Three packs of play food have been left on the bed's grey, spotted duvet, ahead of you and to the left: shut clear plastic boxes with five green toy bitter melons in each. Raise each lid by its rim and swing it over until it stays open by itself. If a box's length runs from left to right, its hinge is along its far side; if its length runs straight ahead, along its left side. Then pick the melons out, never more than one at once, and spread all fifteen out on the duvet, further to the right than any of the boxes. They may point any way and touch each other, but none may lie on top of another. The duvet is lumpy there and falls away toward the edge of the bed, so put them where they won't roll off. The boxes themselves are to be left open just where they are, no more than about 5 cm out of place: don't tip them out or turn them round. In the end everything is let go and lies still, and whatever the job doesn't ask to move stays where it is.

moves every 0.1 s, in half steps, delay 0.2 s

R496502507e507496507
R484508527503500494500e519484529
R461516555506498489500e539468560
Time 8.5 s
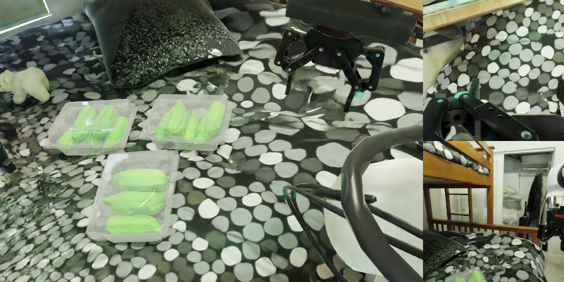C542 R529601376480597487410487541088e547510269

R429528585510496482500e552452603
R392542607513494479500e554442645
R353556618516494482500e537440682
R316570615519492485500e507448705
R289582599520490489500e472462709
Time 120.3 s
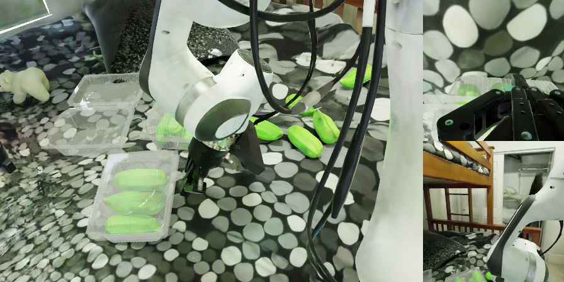C542 R467666393454589497508501400000e521512342

R501496499
R501496499
R501496499
R501496499
R501496499
R499494496503502509500
R496492493504504516500
R492492494504502516500
R492494497501500510500
R492494497
R489494497
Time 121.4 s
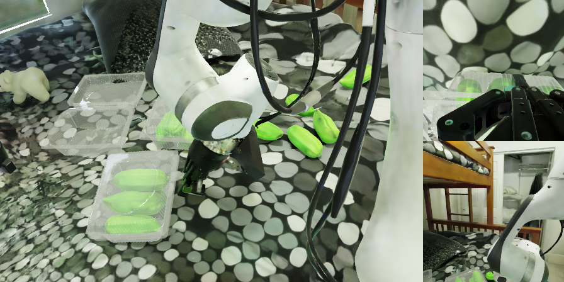C542 R465666393449586499506503400000e521512342

R486492497
R484490498
R483484500
R480480500
R479470498
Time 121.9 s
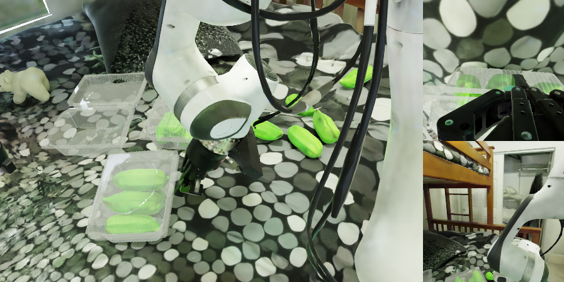C542 R464665392448585499507503400000e522512342

R477464497
R473450495
R472440494
R470428493
R472420491
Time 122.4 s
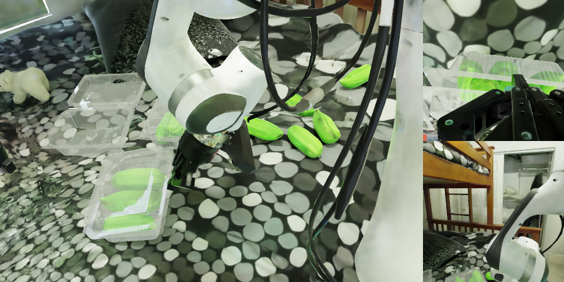C542 R459659393446584499507503400000e523510339

R472416488
R469414485500502494500
R462418487502504487500
R456422487502504482500
R446430488496504476500
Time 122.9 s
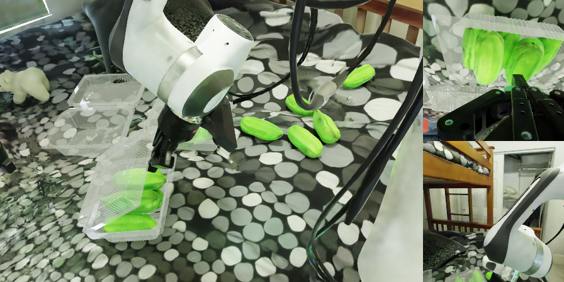C542 R451645393446584498508503400000e528506331

R436436492490506473500
R425444498485506473500
R418452502481504471500
R440474508485504479500
R436486515485504479500
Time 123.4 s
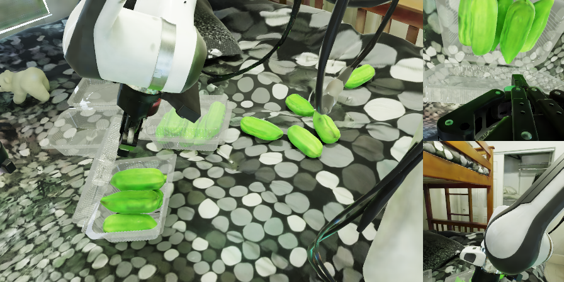C542 R440631391458591494508497400000e531504326

R428498515483504474500
R440506513486502477500
R426510516485502476500
R418514516483500471500
R404520518482498470500
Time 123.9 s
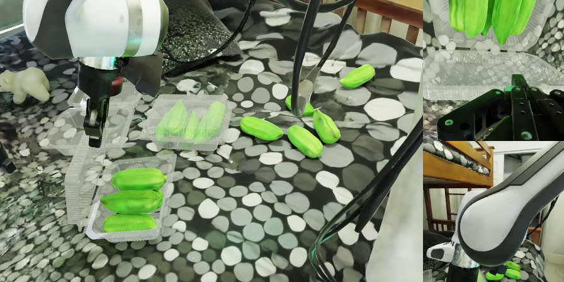C542 R429624390469594485508487401000e526506330

R392526521482498470500
R406532524485500476500
R459544523497502477540
R511552523507506479540
R549552516516508479540
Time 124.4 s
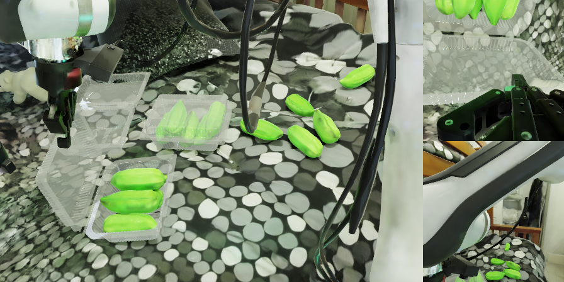C542 R416623390481595475508476403000e515513337

R568546509520510480540
R576544504524510482540
R582540498527510485540
R561526494521508490532
R558522491520508492523
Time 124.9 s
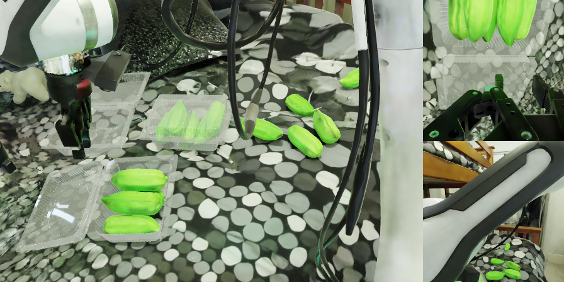C542 R423632394491598481503481402043e512515338

R555520494518506493514
R554522498520506492505
R541518496516506493500
R534516498514506495500
R528512498513506496500
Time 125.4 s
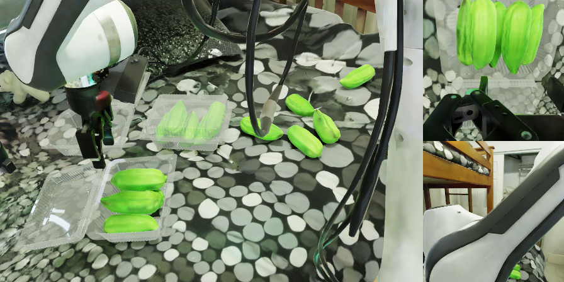C542 R433636393496599490500490401071e516512335

R527512499513504496500
R524512499513504496500
R524512499513504496500
R521512499513504496500
R521510499511504497500
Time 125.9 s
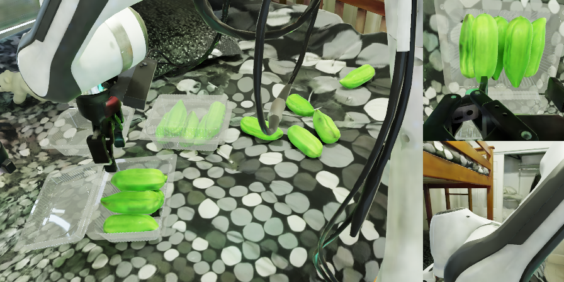C542 R437638393498600494498494400071e517510333

R517508500511504497500
R511506500510504499500
R507504499508504500500
R504502499508502500500
R503502500508502500500
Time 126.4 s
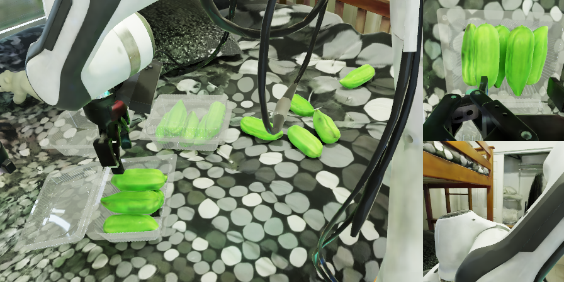C542 R440640393500600496497496400071e518510332

R501502501508502500500
R501502499506502500500
hold
hold
hold
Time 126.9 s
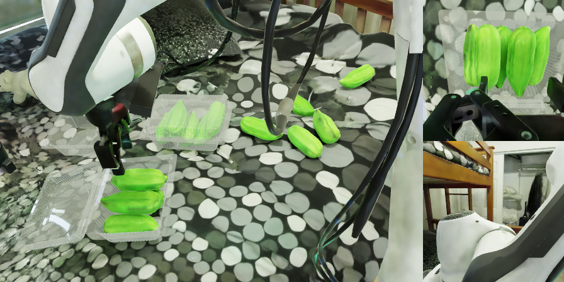C542 R441640393500600499496499400071e519509331

hold
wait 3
R500514520493500498492
R502526540486498500492
R503542555480498500494
R502554565473496501500
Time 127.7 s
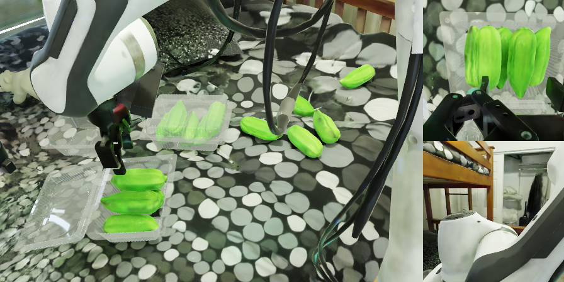C542 R441640394500600500496500400066e519510332

R496568557475496500500
R488578542477494500500
R481586518482494501500
R477590500484494501500
R476580493487496501500
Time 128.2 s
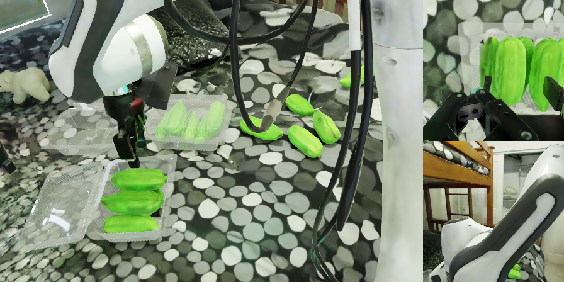C542 R445649403500600492495492400063e514515339

R473570495491496503500
R475554500494496506500
R476542501494498506500
R477528503494498506500
R479518504494498506500
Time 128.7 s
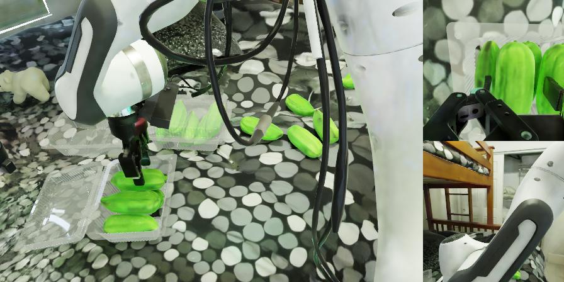C542 R445660402502599488496488401063e508520344

R479514504493498507500
R479512504493498507500
R480514503494498506500
R484514504496498504500
R490512501497498503460
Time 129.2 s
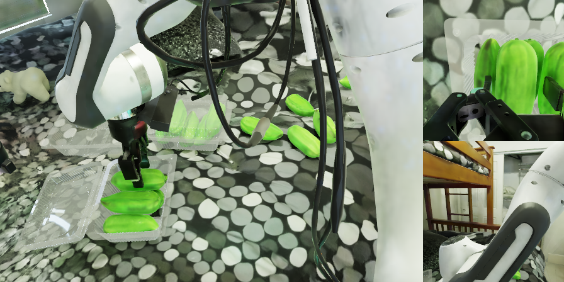C542 R444662402501599487496488401063e507522344

R494506500499498501460
R497500500499500501460
R500496500500500500460
R501496499500500500460
R503496497500500500460
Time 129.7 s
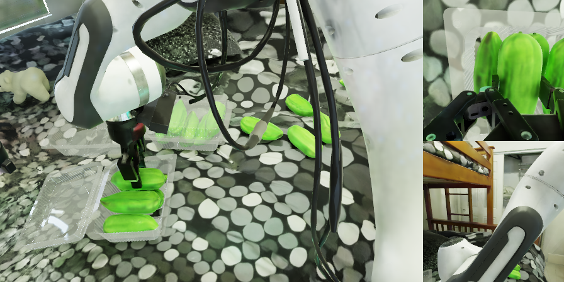C542 R442664402500599486498486401047e506523346

R503498497499500499460
R503498497
R503498497
R503498497
R503498497
R503488497
R503478497
R503438497
R503398497
R506408497
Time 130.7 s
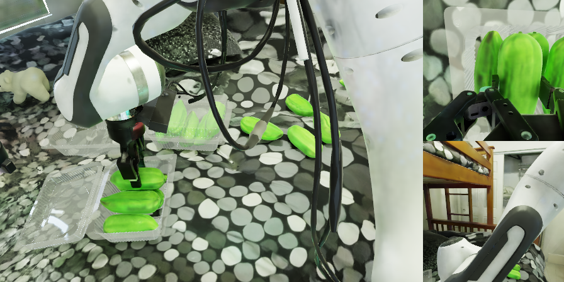C542 R441663403500599485498485401047e507523346

R509432497
R514466497
R516490496
R517500495
R516502496
